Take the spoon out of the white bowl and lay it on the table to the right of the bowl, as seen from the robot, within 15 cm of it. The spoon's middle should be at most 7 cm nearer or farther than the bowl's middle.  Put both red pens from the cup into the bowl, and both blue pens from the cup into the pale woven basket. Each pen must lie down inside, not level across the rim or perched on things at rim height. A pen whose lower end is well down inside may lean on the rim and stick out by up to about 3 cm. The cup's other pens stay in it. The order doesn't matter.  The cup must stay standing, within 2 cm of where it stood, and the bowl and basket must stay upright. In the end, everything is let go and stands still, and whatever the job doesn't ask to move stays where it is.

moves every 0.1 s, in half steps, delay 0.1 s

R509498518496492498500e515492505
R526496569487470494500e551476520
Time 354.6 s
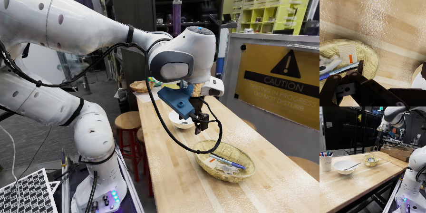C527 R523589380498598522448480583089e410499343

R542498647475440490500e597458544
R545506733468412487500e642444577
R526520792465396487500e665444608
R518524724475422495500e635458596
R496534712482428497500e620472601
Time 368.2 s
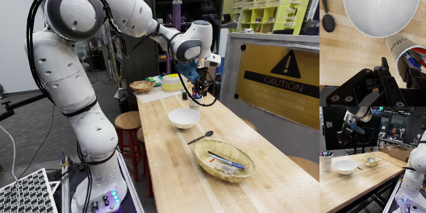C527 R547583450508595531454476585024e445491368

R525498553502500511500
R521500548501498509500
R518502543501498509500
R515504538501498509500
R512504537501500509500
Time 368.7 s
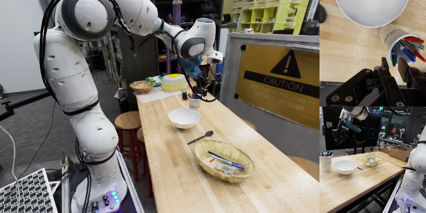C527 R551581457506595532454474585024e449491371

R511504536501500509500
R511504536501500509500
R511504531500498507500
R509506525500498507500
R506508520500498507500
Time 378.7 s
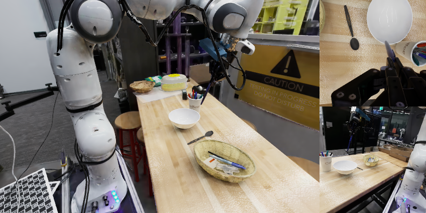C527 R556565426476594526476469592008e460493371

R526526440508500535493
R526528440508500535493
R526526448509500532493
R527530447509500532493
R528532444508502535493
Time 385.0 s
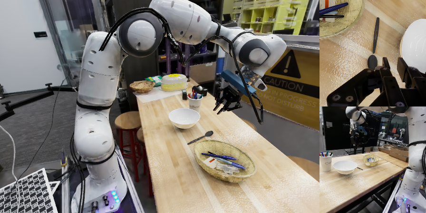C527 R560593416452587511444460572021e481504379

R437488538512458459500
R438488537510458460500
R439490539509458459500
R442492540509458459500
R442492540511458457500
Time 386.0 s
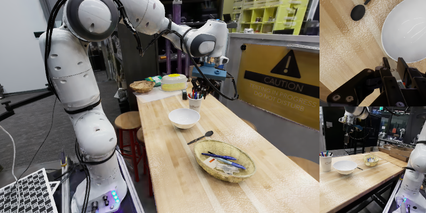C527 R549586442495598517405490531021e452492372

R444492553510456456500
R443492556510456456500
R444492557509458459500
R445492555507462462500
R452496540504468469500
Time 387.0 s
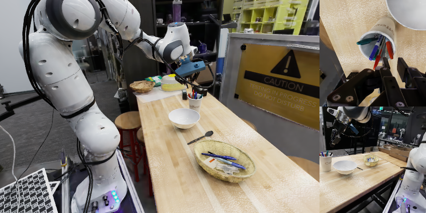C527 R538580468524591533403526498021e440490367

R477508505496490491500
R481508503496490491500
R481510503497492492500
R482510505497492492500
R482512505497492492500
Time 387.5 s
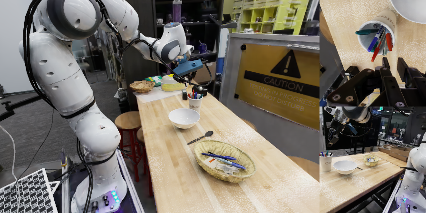C527 R536579472526590535404529495021e440490368

R484512498496494493500
R487514494496494493500
R489516490495496496500
R491516489495496496500
R490516488495496496500
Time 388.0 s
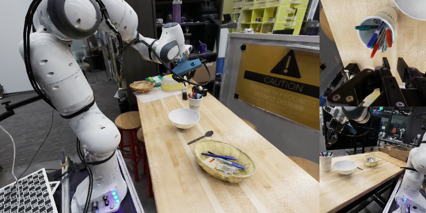C527 R535579473527590536405531494021e440490368

R490516488495496496500
R489512490
R491506494
R494500494
R497496495
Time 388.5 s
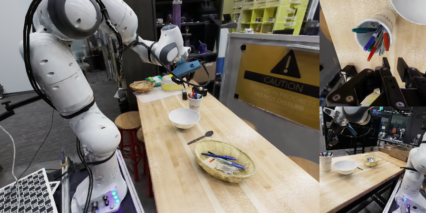C527 R534582472527590534406532491021e440490368

R500494496
R500496496
R501498497
hold
hold
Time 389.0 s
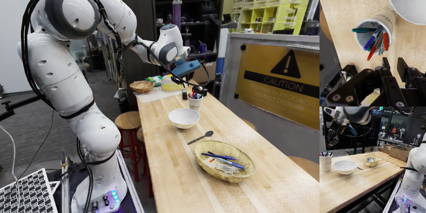C527 R534581472528590534406533491021e439490367

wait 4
R506514506497492502500
R511528510492484503500
R519546514489470505500
R526556521483460506500
R527558528485462507500
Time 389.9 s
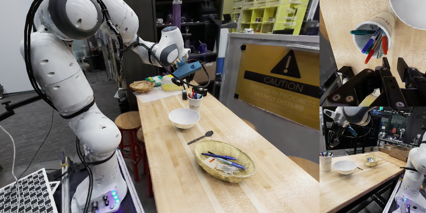C527 R534585471526591533407532484021e441491368

R525556536489468509500
R521550536494478509500
R514544534495486508500
R512532530499490506500
R510524527500494504500
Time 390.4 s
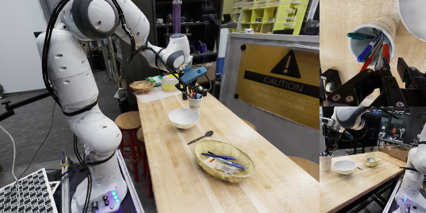C527 R538594474520594529409529469021e449492375

R511516524502494503500
R510512522504494502500
R510508520504494502500
R509506521504496502500
R509502518504496502500
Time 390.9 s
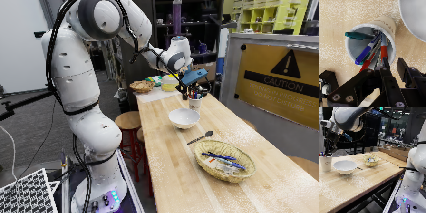C527 R538597475519594529409528468021e451492377

R509500518504496502500
R509500518504496502500
R509500518504496502500
R508502516504496502479
R506502513501498502479
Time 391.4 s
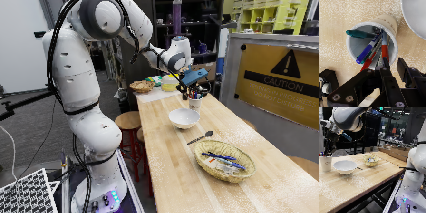C527 R538597476518594530409528468020e451492378

R504502507501498502481
R499504503500498500491
R496504498
R498500497
R498496497
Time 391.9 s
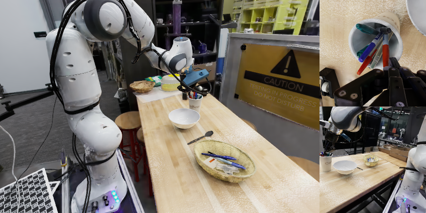C527 R539598477517594531410527467000e453493379

R498496497
R498496497
R498496497
R498496497
R493482500
R488468503
R477438508
R467416512
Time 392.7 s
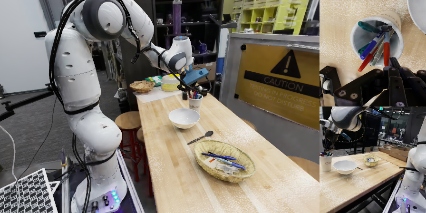C527 R539596478518593532410528467000e452493378

R471430507
R478454500495504503500
R488484493495506503500
R495502492493506504500
R497506492493506504500
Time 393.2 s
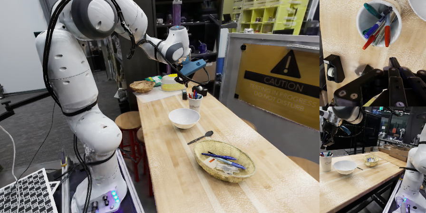C527 R536585480518592534411530466000e448491375

R497506492493504504500
R500504496494504502500
hold
hold
hold
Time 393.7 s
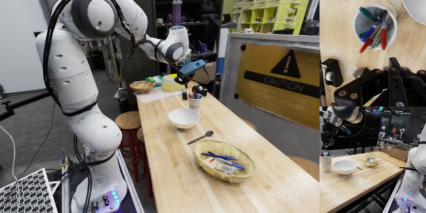C527 R535586479517594531410527467000e448491375

hold
hold
hold
hold
hold
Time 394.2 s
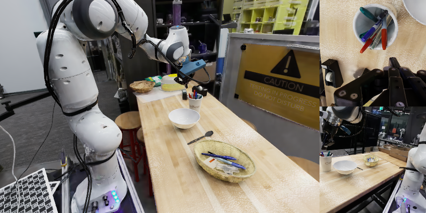C527 R535586479517594530409527467000e448492375

hold
hold
R506504501496494500520
R511510502489490502520
R518518505477482505518
R523524506470476505509
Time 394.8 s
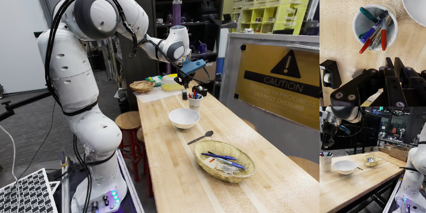C527 R535587479516595527410525465015e449492376

R526526512468472506500
R527528516471472507500
R522532516477478505500
R517532515486482504500
R512528511492486503500
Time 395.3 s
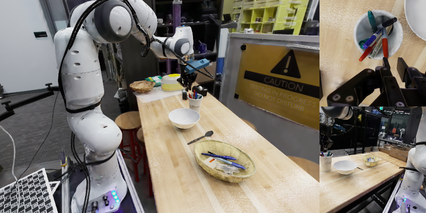C527 R539591479511599511414515451021e457495384

R507524507497490502500
R505518504498492501500
R502516503498492501500
R502514503500492500500
R503516505500494500500
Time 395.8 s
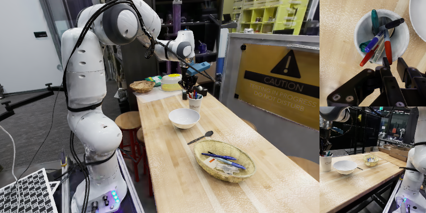C527 R540596480509599508415512449021e460496387

R503514505502494499500
R504512507502494499500
R504508507502494499500
R504504507503494498500
R504502507503494498500
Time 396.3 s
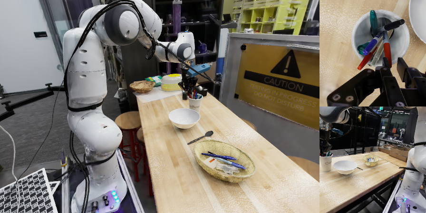C527 R540598480508599507415511448021e461497388

R503500508503494498500
R503500508503494498500
R504500507503494498500
R503502505
hold
hold
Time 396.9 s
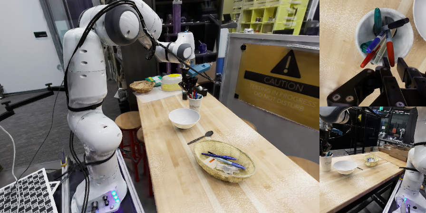C527 R540598481509599508417512446021e461497388

hold
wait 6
R496502498
R495504496
R496502498
R496500498
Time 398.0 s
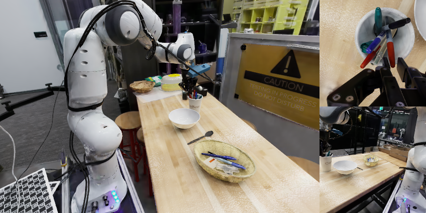C527 R540599481509599509417513446021e461497388

hold
hold
R496500498501502502480
R496500498501502502480
R498500497501500502482
R499498498500500500491
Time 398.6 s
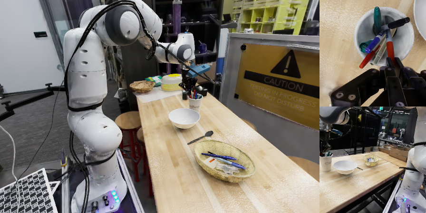C527 R540599481509599509417512446009e461497388

R498498497500500500492
R498498497500500500492
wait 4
R495484503
R489470509
R480442520
R469420529
R472430527
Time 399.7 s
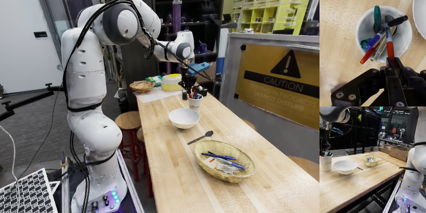C527 R539595482510599510417514446009e459496387

R481452522
R490478514497504502492
R497494509495506503492
R498498508495506503492
R500498512
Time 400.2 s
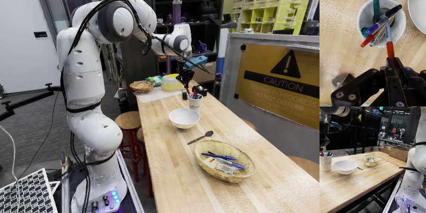C527 R536588483509599510418513445009e457495385

R503500512
R505502508
R505502504
R504502500
R503500498
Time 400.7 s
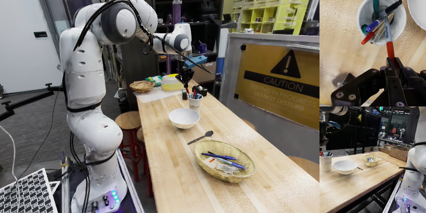C527 R536588485508599509416512447009e458496387

R502500496
R502498496
R502498496
R501498497
hold
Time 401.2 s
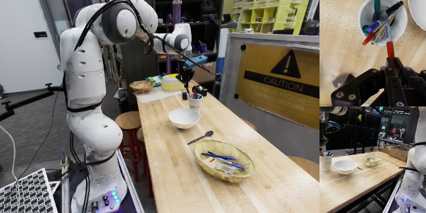C527 R536588485509599509416512446009e458496387

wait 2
R489458512503500501492
R476418525
R469376518516500495492
R464350507528500492492
R459374469525504491492
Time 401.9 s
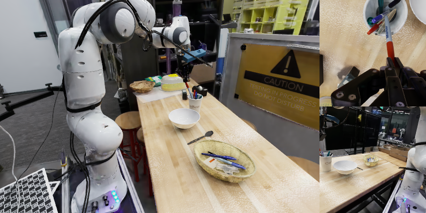C527 R535580488510599510417514446009e457496386

R451406439516510492492
R448442419510512494492
R449492409495522492492
R453528404484530489492
R464540426485526491492
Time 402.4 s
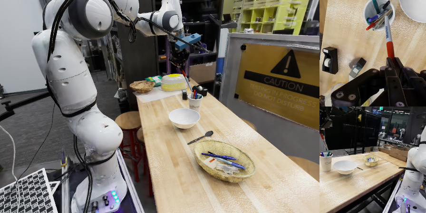C527 R528560480519597516414524454009e445491373

R468556440481528489492
R477566446477532486492
R482578450471538485492
R484584456470540483492
R488588467469540485492
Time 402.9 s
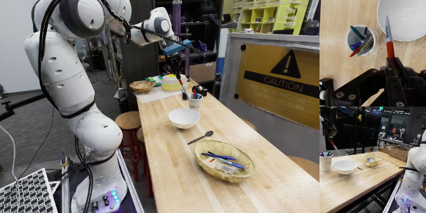C527 R523570470529596496409526469009e441491372

R493592474469540485492
R497598481469540485492
R499598487469540485492
R501600494471538488492
R503596501475534490492
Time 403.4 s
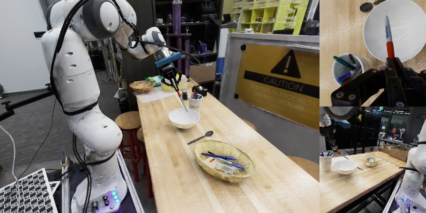C527 R520584464535589470406532486009e446492380

R502586506478528492492
R501574509485520495492
R499560510489512498492
R498548508493508500492
R496536505496504500492
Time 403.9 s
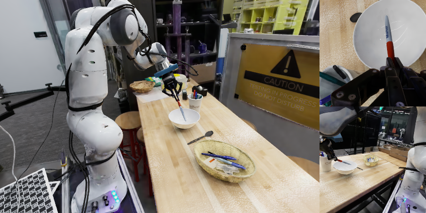C527 R521601463534581453407537498009e457498393

R495530503
R495526503
R495526503
R495524503
R496526505
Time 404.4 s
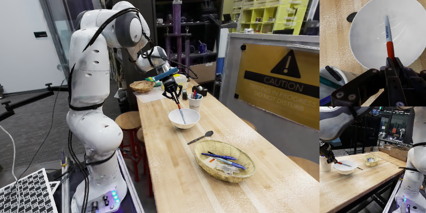C527 R521604463533581451407538500009e459499395

R496528505
R496526505
R494522506501498502514
R495518508501498502512
R495516508501498502511
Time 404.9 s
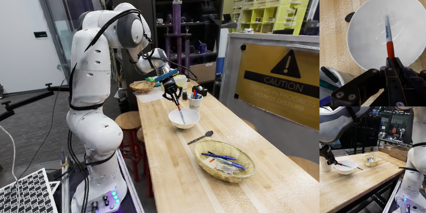C527 R521607463533580450408538500012e460500396

R497514507
R497514507
R497514507
R499510506
R499506503
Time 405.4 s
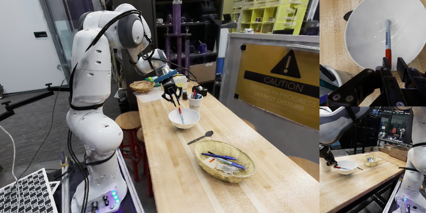C527 R520608463533580450407538499020e460500397

hold
hold
hold
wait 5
R500458507504500502500
R498416516505502504500
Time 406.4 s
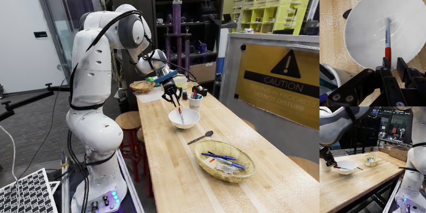C527 R521609464533580450407538499020e460500397

R517390530518506512500
R530380535527510520500
R545396537535512525500
R556416535537514528500
R560440542540514529500
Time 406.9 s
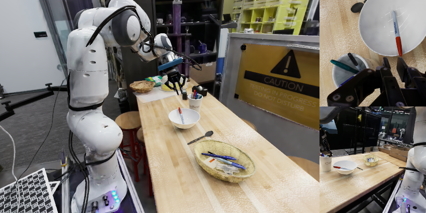C527 R526591471526589462405531509020e459498393

R562454548542514528500
R563462554542512528500
R562470555538510526500
R552480552530508521500
R546490546524504518500
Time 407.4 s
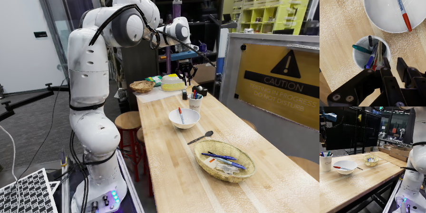C527 R537581477511598483404515523020e462498390

R538496544517502515500
R533498540513500513500
R530498535512500511500
R526498529509500511500
R522498524509500511500
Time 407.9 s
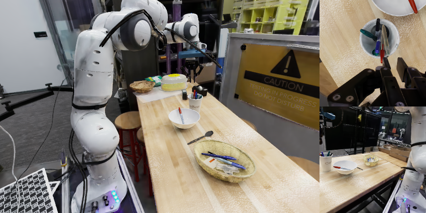C527 R545579483505600493404507528020e468501393

R519498521508500509500
R516498518506500510500
R514498517506500510500
R511498514506498510500
R506500510504498509500
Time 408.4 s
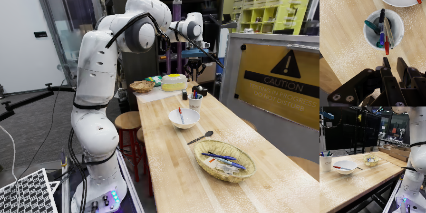C527 R549578486504600498405504530020e471503394

R502502506503498508500
R498502504501498509500
R497502502501498509500
R497502502501498509500
R498502501500498507500
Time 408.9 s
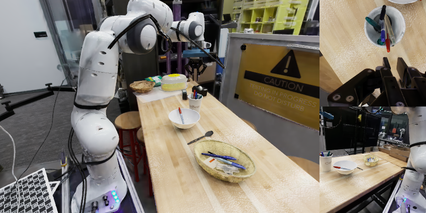C527 R550578487502600499404502529020e472504395

hold
hold
R497500502
R496498500
hold
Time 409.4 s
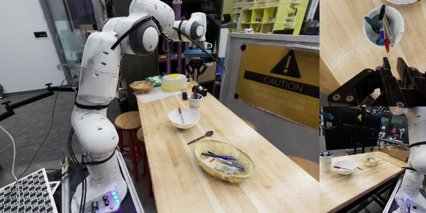C527 R550579487499600499404500529020e474505396

hold
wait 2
R499526498502498499500
R499552498
R500574500503496498500
R501586502503496498500
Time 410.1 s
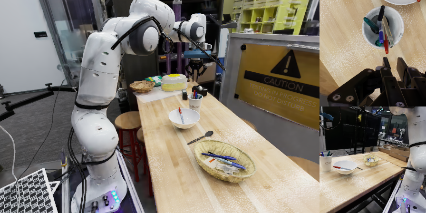C527 R549581487499600499404499528020e474505396

R501578502503496498500
R501564502
R501544502504498495500
R503532501504498495500
R502522499504498495500
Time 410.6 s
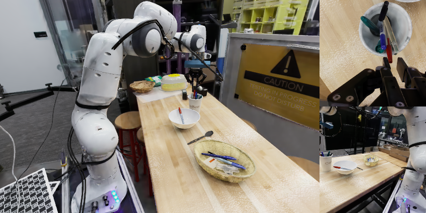C527 R549593488498600499404498527020e475507397

R503518498
R503514498
R502512499
R502510499
R502508499
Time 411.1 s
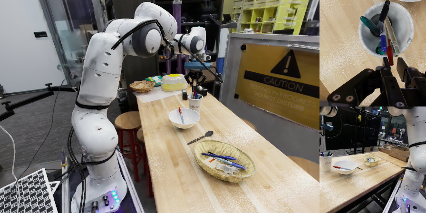C527 R549595487498600499404498526020e475507397

R503508501
R503508501
R501506497502500496481
R500502496501500497481
R500498493499500498482
R500494493499500498492
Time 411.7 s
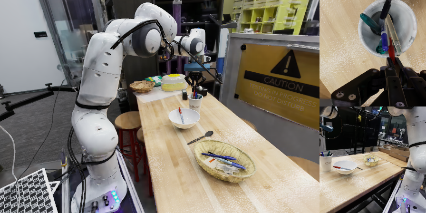C527 R550597488499600501403499526008e475506396

R501494494499500498493
R500496496499500498493
R501498497499500498493
hold
hold
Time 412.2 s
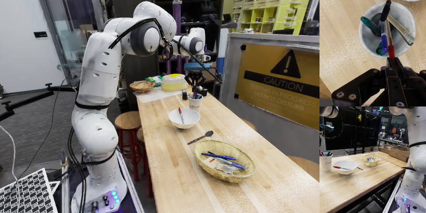C527 R549596487500600501403499526007e474506396

hold
hold
R504488509
R505474516
R511444531
R514418541
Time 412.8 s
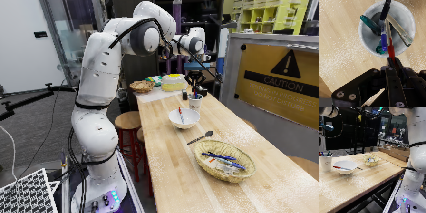C527 R549594488500600501403500526007e474506396

R512432533
R511458524
R511490514495502503493
R511506510495504503493
R510510508495504503493
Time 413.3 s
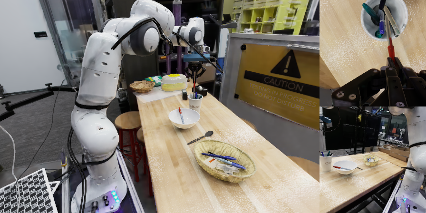C527 R550584492501600502403501525007e474506397

R511504510
R509494511
R505486508
R502486503
R500490500
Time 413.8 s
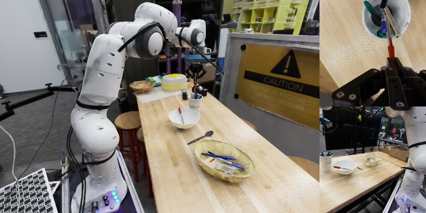C527 R551586493500600500403500526007e477509399

R499496498
R498500497
R497502495
R497502495
R497502495
R497502495
R497502495
R497502495
R498500497
hold
